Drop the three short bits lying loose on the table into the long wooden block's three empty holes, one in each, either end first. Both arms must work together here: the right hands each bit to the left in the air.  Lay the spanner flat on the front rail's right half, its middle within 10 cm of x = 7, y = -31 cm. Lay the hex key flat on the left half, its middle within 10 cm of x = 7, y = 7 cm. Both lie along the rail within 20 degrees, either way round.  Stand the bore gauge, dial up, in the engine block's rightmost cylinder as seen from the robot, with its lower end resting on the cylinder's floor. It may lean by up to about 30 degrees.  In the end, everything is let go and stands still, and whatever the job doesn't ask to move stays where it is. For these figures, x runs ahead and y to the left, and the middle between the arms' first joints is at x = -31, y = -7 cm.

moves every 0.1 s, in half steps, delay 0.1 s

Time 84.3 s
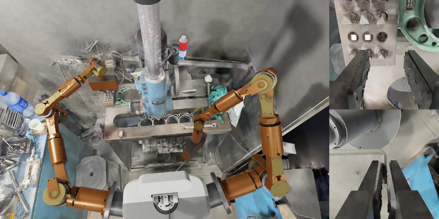C561 R538758317499598478565517574003e585621347 L411743415500600500600500507024e355690356

R454510542511510493498e463518509
R433512561515512493498e449526512
R416514573519516491498e437534513
R399514580523524492498e425544512
R385510583525528494498e419550510
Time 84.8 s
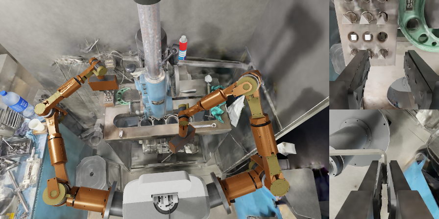C561 R519761335504600493577501564003e573628349 L411743415500600500600500507024e355690356

R381506583524530496498e419556508
R384506573524534498498e419560504
R386502567526538500498e424560500
R399500554524538500498e428560496
R414498545520534502498e438552493
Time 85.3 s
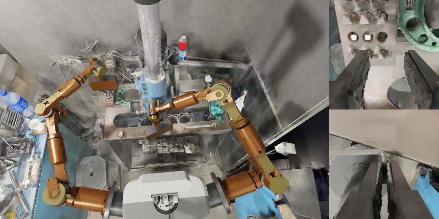C561 R489762354508599515594488533003e553642350 L411743415500600500600500507024e355690356

R433498533514530503498e452542492
R452500520510524503498e464532493
R473500512506514500498e480520496
R492500503e492506497
hold
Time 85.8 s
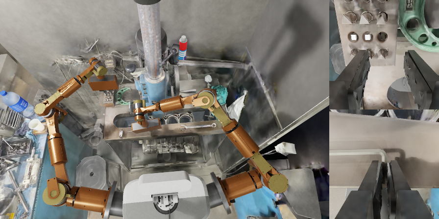C561 R478761360510597521598487515003e544650349 L411743415500600500600500507024e355690356

hold
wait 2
R500508500
R500516500
R500518500
R500516500
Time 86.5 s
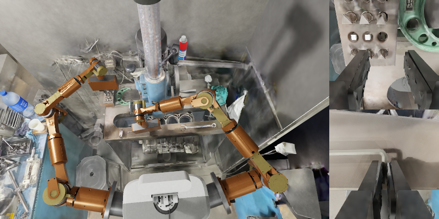C561 R477764360510597521598487515003e544652349 L411743415500600500600500507024e355690356

R500514500e505524518
R500512500e506526521
R500508498500500502521
R500504500500500500521
R500498500500500500508
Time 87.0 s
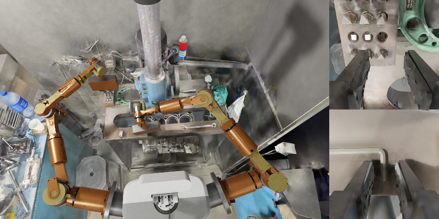C561 R477766359510597522598487515023e545655352 L411743415500600500600500507024e355690356

R500494500e507510513
R500478496499500508500e526496520
R497466490499502518500
R497466488498504528500
R495472486497504534500
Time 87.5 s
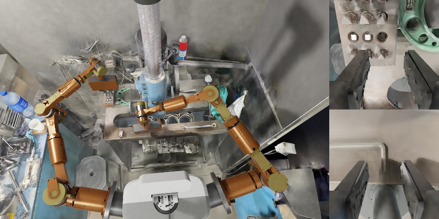C561 R477761357498598520599499513023e550653355 L411743415500600500600500507024e355690356

R500484494500502520500
R502496500
hold
hold
hold
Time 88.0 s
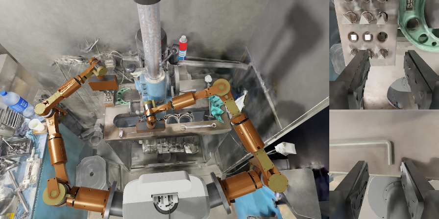C561 R477759357489597521599509512023e559646357 L411743415500600500600500507024e355690356

R510500497498496500500e506492498
R539500491496488498500e523466492
R575498488494482496500e544436481
R610494485490480495500e563412469
R630488482488484499500e576402458
R640478485490492503500e587398447
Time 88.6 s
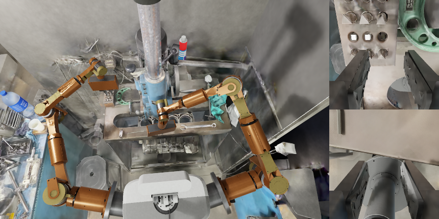C561 R499759352489599511596508528023e569632351 L411743415500600500600500507024e355690356

R632472487491500507500e585408441
R611472489493504509500e577424442
R583474493497506510500e560444451
R548482498500506506500e538468471
R518492501e515488489
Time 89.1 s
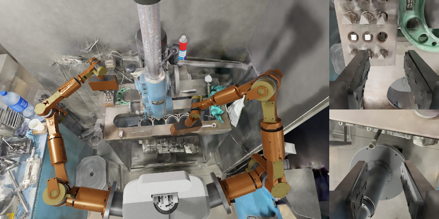C561 R525752349483598507596515525023e586614339 L411743415500600500600500507024e355690356

hold
hold
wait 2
R506492545504504502500e523506514
R536474655513512507500e577516538
R599462767525522508500e634532557
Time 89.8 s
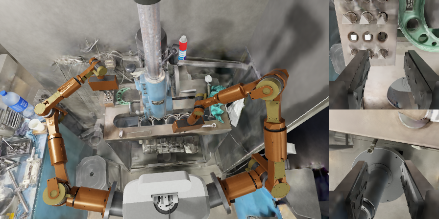C561 R527749364480597512596517522023e595615341 L411743415500600500600500507024e355690356

R682468808530530500500e662546555
R627486673516520497500e594530528
R640498634512518495500e581528517
R643500622511516493500e575528512
R585502563504512494500e542516505
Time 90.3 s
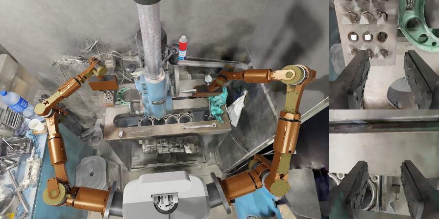C561 R568746418488594533599511505023e620622349 L411743415500600500600500507024e355690356

R509500509
hold
hold
hold
R502500506e500502502
R502502520498500496500e495512512
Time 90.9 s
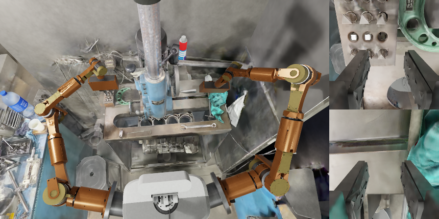C561 R570746420488594533599511504023e624626352 L411743415500600500600500507024e355690356

R505506539497502492500e488524525
R508508553493504491500e483534537
R511510559489504489500e481544543
R513516559485504489500e476554548
R514520555483504491500e476560550
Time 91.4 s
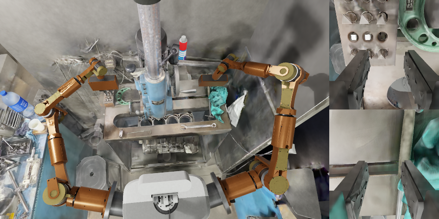C561 R572747433497597525600502502023e621634360 L411743415500600500600500507024e355690356

R514522549479506492500e476568552
R515522541476506496500e476572548
R516524531476506498500e479572542
R516524521476506500500e481568537
R515524509478504502500e485562531
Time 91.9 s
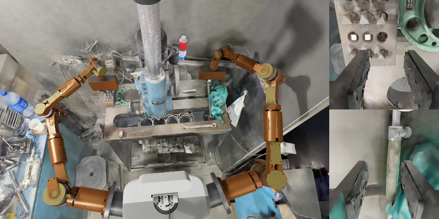C561 R576753443502600504600498497023e615651371 L411743415500600500600500507024e355690356

R512522503482504503500e488554523
R508516501486502503500e491542517
R504510500490502503500e495526510
R502506500e498510504
hold
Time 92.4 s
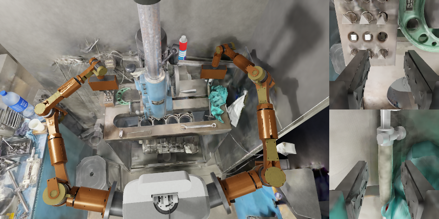C561 R578756443499600492600500495023e613661376 L411743415500600500600500507024e355690356

hold
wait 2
R502510500
R504520498
R504522498
R502522500
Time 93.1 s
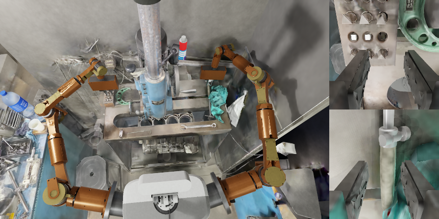C561 R578760443499600492600501495023e613663376 L411743415500600500600500507024e355690356

R502522500
R500520500
R500520500
R500522500
R500514498500502500477
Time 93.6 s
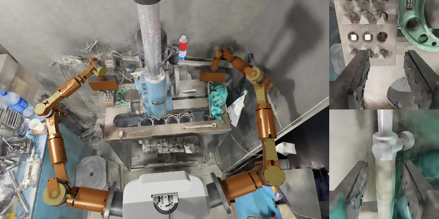C561 R578764443499600492600501495023e613665377 L411743415500600500600500507024e355690356

R500502498500502500477
R500500500500500500485
R500500500500500500485
R500500500500500500485
R490496499
R478492498
R482494499
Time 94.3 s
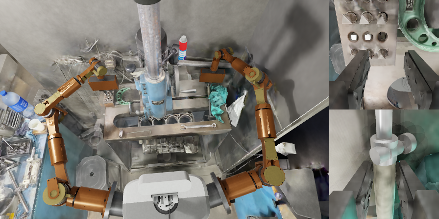C561 R577765443500600492600500494015e612665377 L411743415500600500600500507024e355690356

R484482499
R482468499
R473452488506504504490
R466444475509508509490
R453432458515512515490
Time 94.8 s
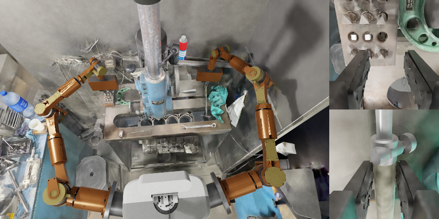C561 R569756439496600495600503492015e613657373 L411743415500600500600500507024e355690356

R448432448519514518490
R444430443519514518490
R446432443519516518490
R446432443518516520490
R446432443518514520490
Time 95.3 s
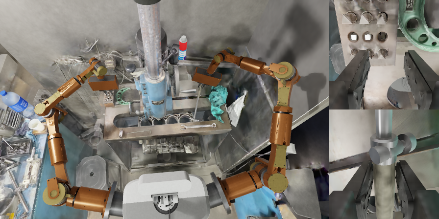C561 R555739424481597514595522478015e624636361 L411743415500600500600500507024e355690356

R444426443518514520490
R444430443519514518490
R469460467511508509490
R493490491
hold
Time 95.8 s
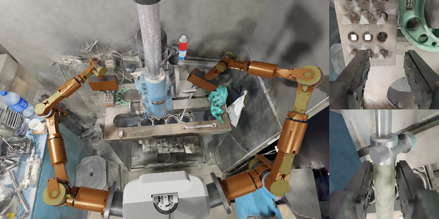C561 R545726414472592527589535472015e627624349 L411743415500600500600500507024e355690356

hold
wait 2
R500500502e502500500
R499504508504498502490e502500500
R499508514510494503490e502500500
R498512520514492503490e500500500
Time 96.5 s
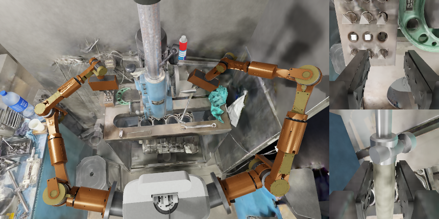C561 R545727416470591530589537475015e627624349 L411743415500600500600500507024e355690356

R498514524516492505490e500500500
R498516526517490507490e500500500
R498516528521486508490e500500500
R498514526523486508490e500500500
R498512524525484508490e502500500
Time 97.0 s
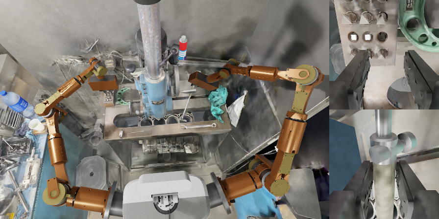C561 R545731423460581542588547493015e628624349 L411743415500600500600500507024e355690356

R499510518527484508490e502500500
R499506512527482510490e500500500
R500500506527480510490e500498500
R504496502527482510490e500498500
R502492494527482510490e498498500
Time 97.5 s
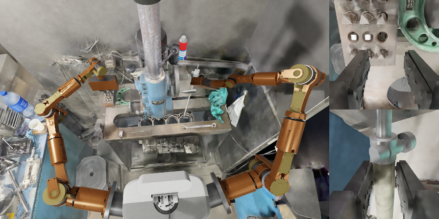C561 R544731427445564554582554520015e628624349 L411743415500600500600500507024e355690356

R503488486529480508490e498498500
R505484482527482510490e500500500
R506482476525482512490e500500502
R506478472523484512490e500500500
R508478471521486510490e500498500
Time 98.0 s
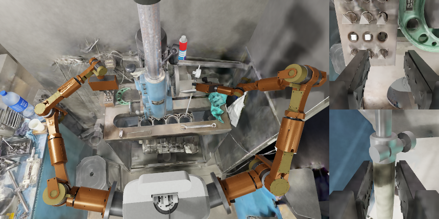C561 R546726421430543557570553548015e628623349 L411743415500600500600500507024e355690356

R508478471519488510490e498500500
R510478473517490509490e498500502
R508480475513492509490e500500500
R508484479511494507490e500500500
R505488484508496505490e500500500
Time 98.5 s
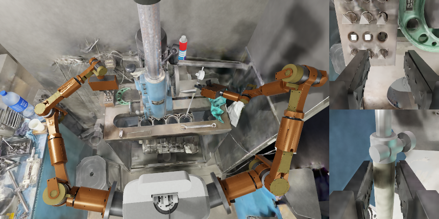C561 R548720414421528555561550561015e628623349 L411743415500600500600500507024e355690356

R503492492504498502490e500500500
R500496498e500500500
R500500500
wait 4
R500508498
R500516496
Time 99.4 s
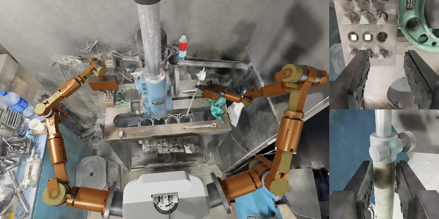C561 R548720413421526555560549563015e628624350 L411743415500600500600500507024e355690356

R500520496
R500516498
R500516498
R498518498
R500520496
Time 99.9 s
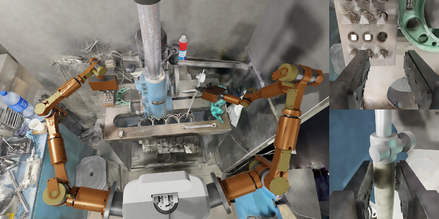C561 R548724413421526555560549563015e628627353 L411743415500600500600500507024e355690356

R500516496
R500516498
R498518498
R498520496
R500516496502500500490
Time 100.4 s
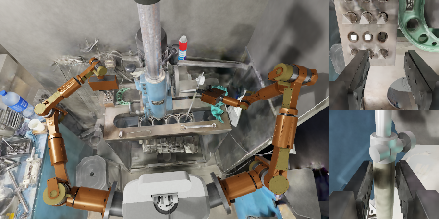C561 R548729412421526555560549563015e627630356 L411743415500600500600500507024e355690356

R500516496
R498518496
R498520496500500498490
R498518498
R498514498502500500490
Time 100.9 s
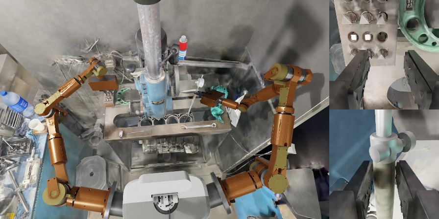C561 R548733411421526555560548563015e626634359 L411743415500600500600500507024e355690356

R498512498
R500514498
R500512498500500498490
R498510498
R498510498
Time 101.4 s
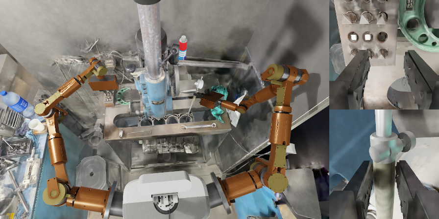C561 R547736411421526556561547564015e625636362 L411743415500600500600500507024e355690356

R500508498
R500506498502500500490
R500506498
R500508498
R498506500
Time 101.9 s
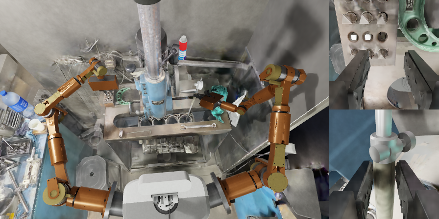C561 R547738410421525556561547565015e625638363 L411743415500600500600500507024e355690356

R498504498
R500504498
R500506500500500498490
R500506500
R500504498
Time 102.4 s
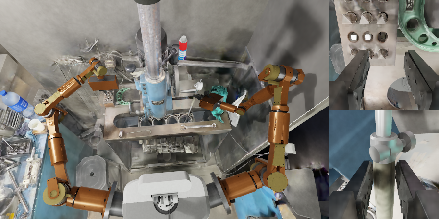C561 R547739410421526556561546565015e624639364 L411743415500600500600500507024e355690356

R500504498
R500506500
R500506500502500500490
R498504498
R498504498
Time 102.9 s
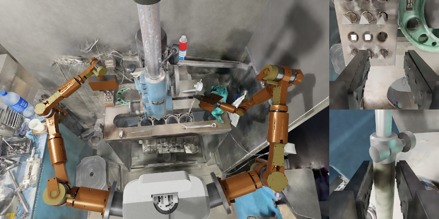C561 R547740410421525556561545565015e624640365 L411743415500600500600500507024e355690356

hold
hold
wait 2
R494508496504500496490
R487516489507498493490
R485518487505498490490
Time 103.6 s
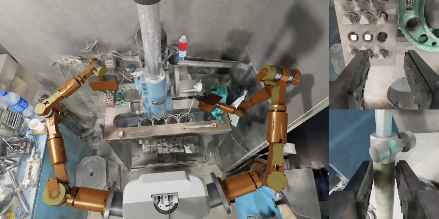C561 R546742409422526557562542566015e622641366 L411743415500600500600500507024e355690356

R485518487507500491490
R483518487507500493490
R483518487505500492490
R485518489507500493490
R485520489507500493490
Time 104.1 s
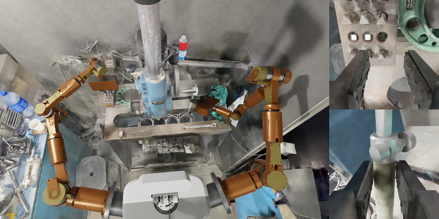C561 R541747405424528558565532569015e615644368 L411743415500600500600500507024e355690356

R485522487505500490490
R485520487505498490490
R485520489505498492490
R485520491505500492490
R485520489505500492490
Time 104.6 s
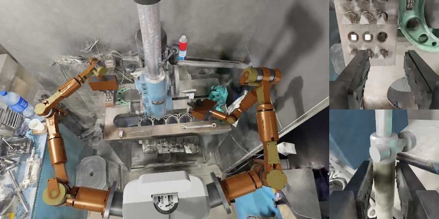C561 R538752403426532559567523571015e607647371 L411743415500600500600500507024e355690356

R485520489504498494490
R485522491505498492490
R485522491505500492490
R485520491503500492490
R485522491503498492490
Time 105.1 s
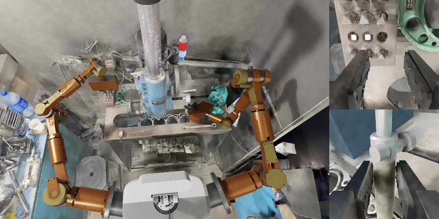C561 R534757400428534560568515572015e600651373 L411743415500600500600500507024e355690356

R489520491504498494490
R491518491504500496490
R493516493
R495514494502500496490
R496512496
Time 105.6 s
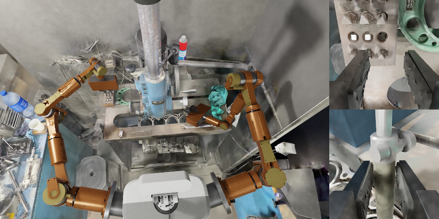C561 R531762399429535561568510573015e595655374 L411743415500600500600500507024e355690356

R496512496
R500508498
R500502498
R500500498500500500521
R500500500500500500521e514500501
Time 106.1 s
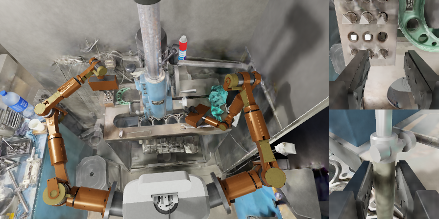C561 R530762398429534561567509573024e594656375 L411743415500600500600500507024e355690356

R500500500500500500511e516498501
R502498500
R513488491
R522480482
R526472478
